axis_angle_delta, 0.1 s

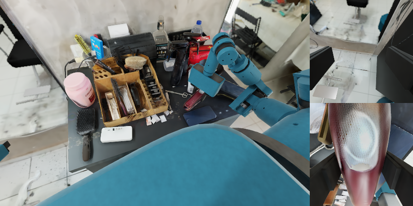R 340 -462 76, 0 0 -100, -97 -24 0, 46. L 544 420 43, 77 -1 -64, -1 -100 1, 72. Base. Head -30 54. Camera 53 -31 650, 50 -31 -81, -50 -87 2

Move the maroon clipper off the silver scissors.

right position: -0.4 -0.5 -0.4; rotation: 0.00 -0.01 -1.00 7.6; gripper: 0.0
left position: 0.0 0.0 0.0
base: 0.0 0.0 0.0
